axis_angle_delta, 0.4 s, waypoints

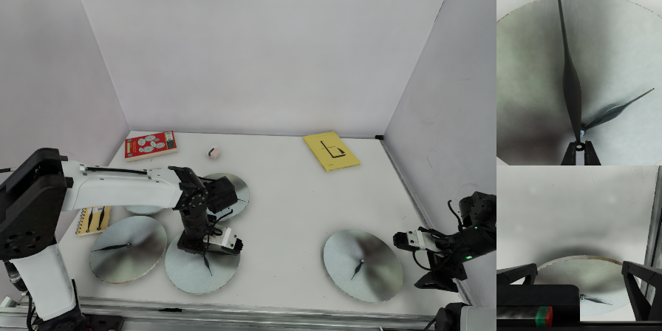R 172 -406 65, 7 34 -94, -97 23 1, 96. L 195 146 59, 2 2 -100, -98 20 -1, 9. Camera -148 9 691, 73 3 -69, 5 -100 1

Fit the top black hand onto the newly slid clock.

left position: -0.3 0.4 -1.4; rotation: 0.76 0.62 0.17 2.9; gripper: 0.0
